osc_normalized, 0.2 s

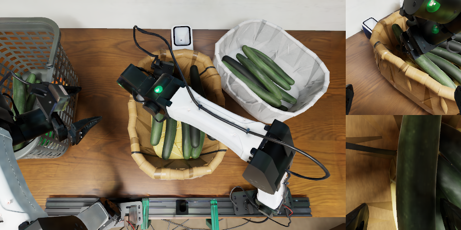R 368 67 172, 54 -4 -84, -26 -96 -12, 64. L 280 247 306, 49 -77 -41, -84 -54 0, 96. Camera 67 56 789, 33 -4 -94, -9 -100 2

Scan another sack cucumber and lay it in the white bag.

[0.001, -0.005, -0.015, -0.014, 0.015, -0.002, 0.17, 0.000, 0.000, 0.000, 0.000, 0.000, 0.000, -0.99]
